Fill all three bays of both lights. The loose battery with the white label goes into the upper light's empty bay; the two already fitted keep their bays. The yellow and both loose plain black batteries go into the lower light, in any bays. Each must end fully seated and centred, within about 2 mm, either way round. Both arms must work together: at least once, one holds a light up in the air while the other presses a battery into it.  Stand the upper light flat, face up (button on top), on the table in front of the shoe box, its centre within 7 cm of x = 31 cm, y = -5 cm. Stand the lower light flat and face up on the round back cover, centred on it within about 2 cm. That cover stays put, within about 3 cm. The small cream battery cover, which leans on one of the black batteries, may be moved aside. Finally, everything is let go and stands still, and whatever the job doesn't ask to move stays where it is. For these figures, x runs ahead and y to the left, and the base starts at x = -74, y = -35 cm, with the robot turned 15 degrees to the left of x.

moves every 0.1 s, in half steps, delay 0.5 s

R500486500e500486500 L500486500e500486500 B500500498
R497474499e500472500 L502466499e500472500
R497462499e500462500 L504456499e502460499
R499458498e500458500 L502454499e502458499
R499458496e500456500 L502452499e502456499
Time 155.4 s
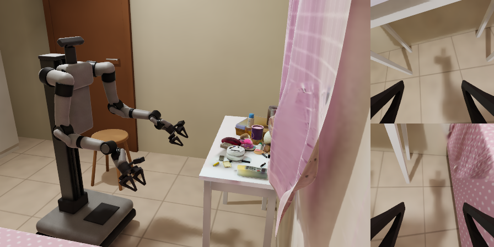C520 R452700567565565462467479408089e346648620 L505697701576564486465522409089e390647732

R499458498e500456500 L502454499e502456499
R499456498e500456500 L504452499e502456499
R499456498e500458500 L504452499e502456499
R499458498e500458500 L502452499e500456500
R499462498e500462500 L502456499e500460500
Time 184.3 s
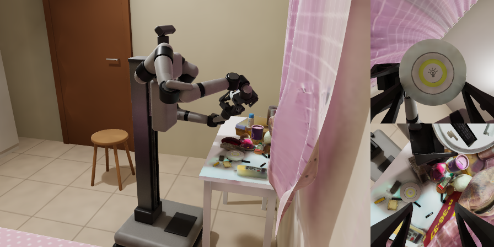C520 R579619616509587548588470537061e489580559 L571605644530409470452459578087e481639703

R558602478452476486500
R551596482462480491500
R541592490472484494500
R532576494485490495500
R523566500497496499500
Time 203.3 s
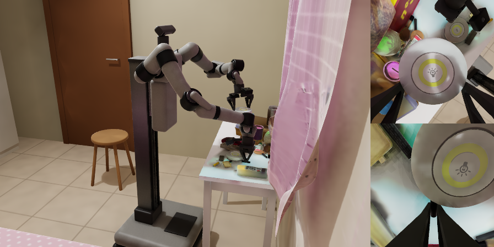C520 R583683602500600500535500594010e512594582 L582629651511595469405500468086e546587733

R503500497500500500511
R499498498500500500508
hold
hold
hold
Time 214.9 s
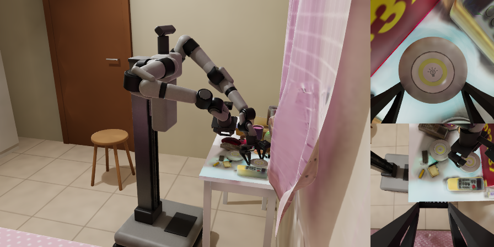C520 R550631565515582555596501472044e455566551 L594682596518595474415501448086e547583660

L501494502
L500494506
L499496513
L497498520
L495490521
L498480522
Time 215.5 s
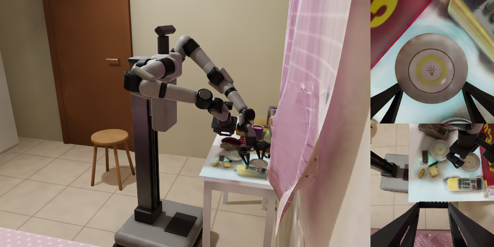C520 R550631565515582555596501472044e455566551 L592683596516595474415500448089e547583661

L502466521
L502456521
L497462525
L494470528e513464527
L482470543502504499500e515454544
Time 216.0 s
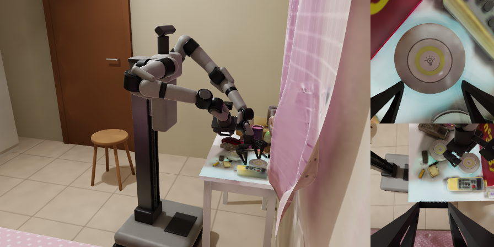C520 R550631565515582555596501472044e455566551 L590681598516595473415500448089e550583667

L479458547499508498500
L475468557495526498500
L470488567492542497500
L464504578492550497500
L464502574492550497500
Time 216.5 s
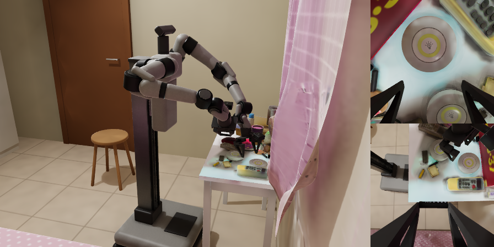C520 R550631565515582555596501472044e455566551 L586673604515595473414500449089e553577676

L475500551494540496500
L483502533494532496500
L491508510496518500500
L494510496
L502506493
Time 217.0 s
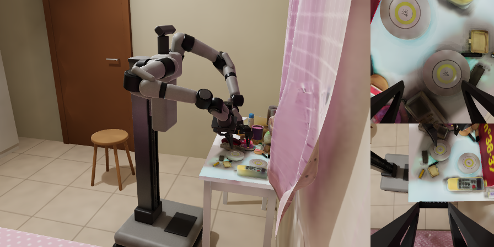C520 R550631565515582555596501472044e455566551 L575670618506593464402499480089e556567692

L502502495
L502498493
L502498495
L502498495
L502498493
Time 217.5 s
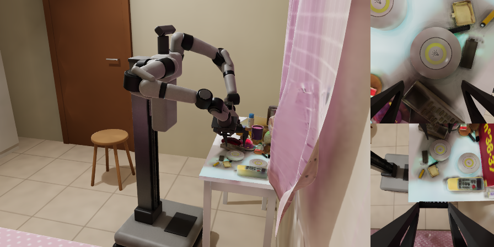C520 R550631565515582555596501472044e455566551 L572672625500592462400499498089e555563698

L500498496
hold
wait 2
L494508490
L488518481501498497500
L488526481
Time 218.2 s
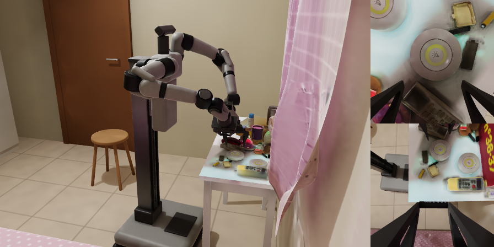C520 R550631565515582555596501472044e455566551 L572672624500592461400499499089e555564697

L494526490
L503524497
L505522496
L501516491
L500512489
L503504486
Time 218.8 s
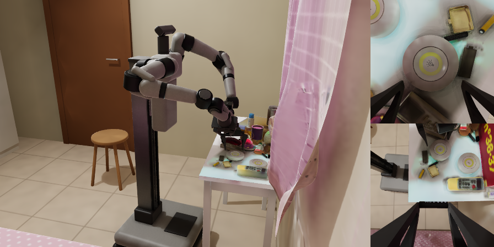C520 R550631565515582555596501472044e455566551 L569676621500592461400499499089e556567695

L503500486
L503498490
L502498493
hold
hold
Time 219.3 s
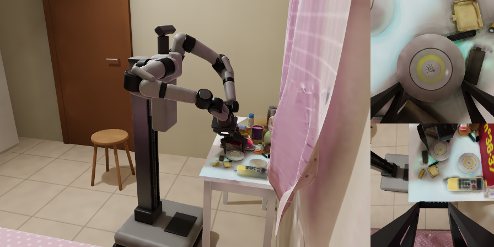C520 R550631565515582555596501472044e455566551 L570680619500592462400499498089e556571692

L501500504
L502500506
L501500504
hold
L501500502500500500481
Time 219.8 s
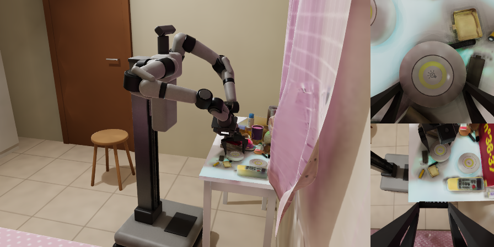C520 R550631565515582555596501472044e455566551 L570680616500592461400500499089e555572691

L501500502500500500481
L501500502500500500483
L501500502500500500483
L501500502500500500483
L501490502
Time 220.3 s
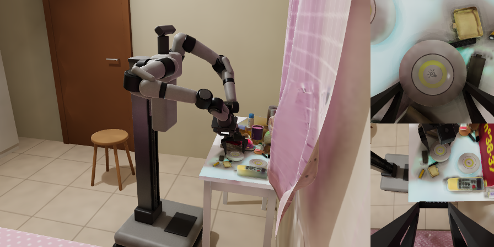C520 R550631565515582555596501472044e455566551 L570680617501592461400500499088e555572691

L500478500
L500452500499500503490
L501430502495500504490
L507404508476498511490
L508390516461494522490
L514378531446490532490
L516368537437490537490e465470636
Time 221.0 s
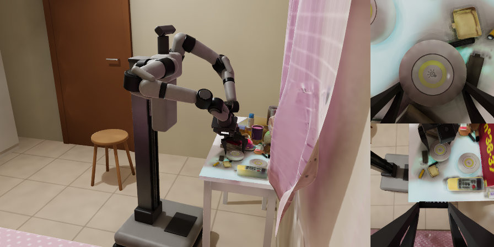C520 R550631565515582555596501472044e455566551 L570678617500592461400500499088e555570693

R504490511499496498500 L514366542434488541490e458486628
R508482521499494496500 L510372543432488541490
R522456551497484493500 L501386542433490543490
R533434573494476490500 L502390538433492543490
R542416591492470486500 L502414533431490542490
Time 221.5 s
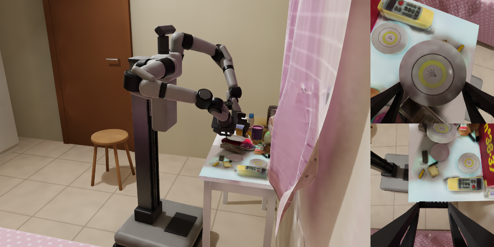C520 R550631565515582555596501472044e455566551 L570653619486574435402481499088e553558710

R543414595492470484500 L496440529429490543490
R543412599492470484500 L492470529431492544490
R542414602492470486500 L492478529429492545490
R543412599492470486500e576494509 L498476529429490543490e487600510
R544410601492468484500e582476513 L496476527429492543490e480604504
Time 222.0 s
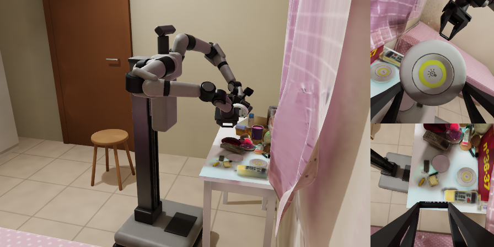C520 R555620579512583554599494486044e459568551 L573619629477508403416447516088e544562733

R545416594492472484500 L489478526427492543490
R546430590492474486500 L488478524427492545490
R536468593494476490500e575480527 L492474524429492543490
R534494592496480491500e565476529 L497470525429492538490e451600489
R534504583496484491500 L496476519445494530490e447588495
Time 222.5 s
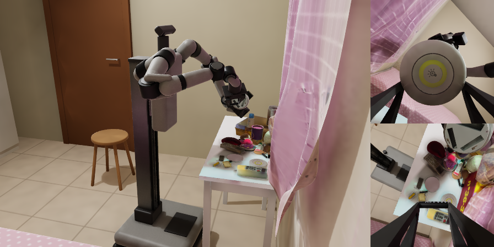C520 R564601605507585552598483514044e473572553 L574612637494444418436439547088e540582736

R536504581496484491500 L491492514460498524490
R525506565497488493500 L492498507480500514490
R517504545500492494500e528478517 L501490504493498503490e477524501
R512498519e512472508 L503484501e482518503
R508492503 L496496500
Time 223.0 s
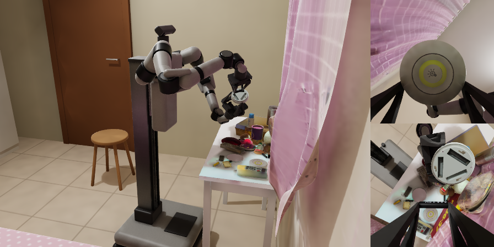C520 R573595626505587549592477532044e490569558 L573607643524410463450456575088e533602735

R504494499 L492498497
R502496499 L495492498
R503496501 L500490500
R503496501 L499494498
R502496499 L499496498
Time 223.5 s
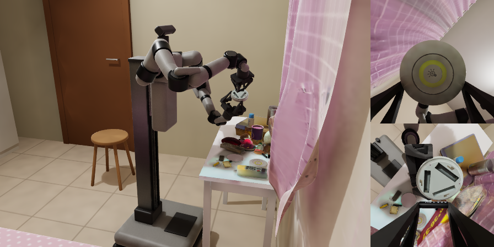C520 R576597636505587548588474539044e498568563 L573607645529409471451459577088e527610734

hold
hold
hold
R503502503500488496500
R507506506499478492500
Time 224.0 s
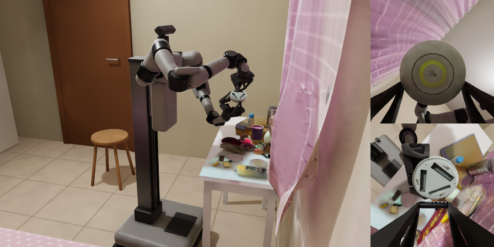C520 R577597636505587548588473539044e498568563 L572607644530409471453459578088e527610734

R511514513499462486500
R513522516499450481500e527510520
R511526517501462485500e524500517
R506526515499476492500
R504514516500488494500
R500512511
R499508503e501482502
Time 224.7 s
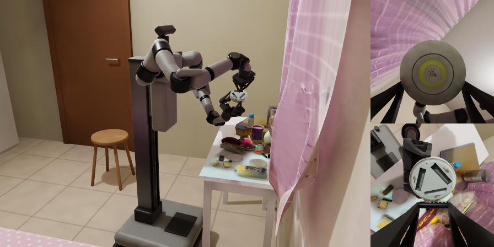C520 R579598638502586550572464559044e501570564 L572607644530409471453459578088e527610734

R499508503e501482502
hold
R502496495
hold
hold
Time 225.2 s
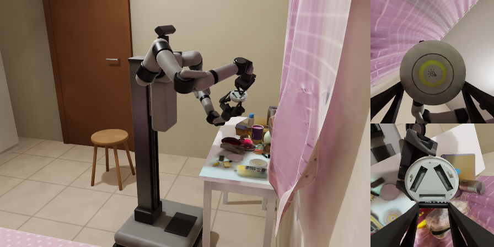C520 R580602641501586551564460566044e504570567 L572607644530409471453459578088e527610734

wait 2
R500506500
R502512499
R503512501
R501510504e501486502
R499508503e501484502
hold
R502494499
